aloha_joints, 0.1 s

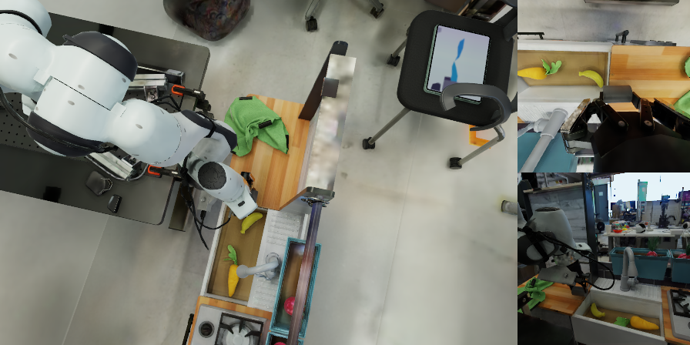R joints -19 54 7 -118 9 186 -28, 577 -118 43, 25 2 -97, -8 100 0, 61. Camera 643 -250 1227, -5 19 -98, 96 26 0
[-0.337, 0.937, 0.130, -2.058, 0.150, 3.239, -0.497, 0.72]

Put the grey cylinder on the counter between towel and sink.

[-0.244, 0.892, 0.084, -2.107, 0.197, 3.209, -0.437, 0.25]
